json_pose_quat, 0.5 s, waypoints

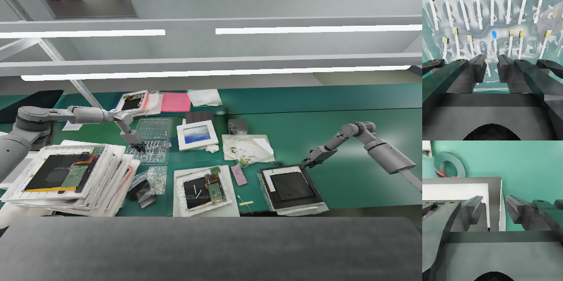R 516 -610 88, -1 1 -100, 13 -99 -1, 40. L 665 514 52, 0 -1 -100, -5 -100 1, 19. Base. Camera 106 -1 889, 61 1 -79, 0 -100 -1
{"right": {"position": [0.516, -0.610, 0.088], "rotation": [0.004, -0.998, -0.067, 0.003], "gripper": 0.040}, "left": {"position": [0.665, 0.514, 0.052], "rotation": [0.003, 1.000, -0.023, 0.000], "gripper": 0.019}, "base": [0.000, 0.000, 0.000]}

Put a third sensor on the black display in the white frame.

{"right": {"gripper": 0.042}, "left": {"position": [0.668, 0.528, 0.053], "rotation": [0.002, 1.000, -0.018, 0.000], "gripper": 0.020}, "base": [0.000, 0.000, 0.001]}
